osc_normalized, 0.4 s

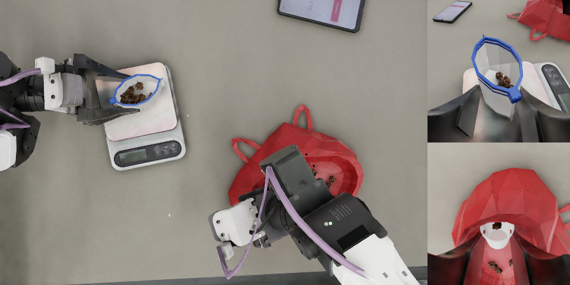R 211 -168 34, -11 24 -96, 95 32 -3, 34. L 396 86 57, 6 -100 -3, -100 -6 0, 49. Camera 302 0 706, 2 -9 -100, 2 -100 9

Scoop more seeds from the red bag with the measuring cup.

[-0.001, 0.005, 0.002, 0.177, 0.060, -0.028, 0.47, 0.000, 0.000, 0.000, 0.000, 0.000, 0.000, 0.02]
